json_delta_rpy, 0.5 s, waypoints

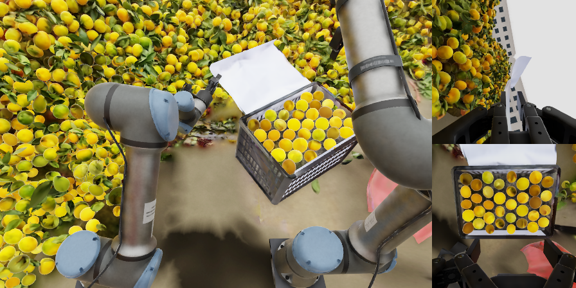R 531 -452 632, -1 0 -100, 51 -86 0, 87. L 775 -73 323, 85 -51 13, -22 -14 97, 18. Camera -154 -26 1125, 57 -3 -82, -2 -100 2

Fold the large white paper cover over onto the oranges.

{"right": {"position": {"x": -0.1, "y": 0.0, "z": 0.0}}, "left": {"position": {"x": -31.6, "y": -18.8, "z": 93.8}, "rotation": {"roll": 13.6, "pitch": -19.6, "yaw": -3.9}, "grip": 0.21}}
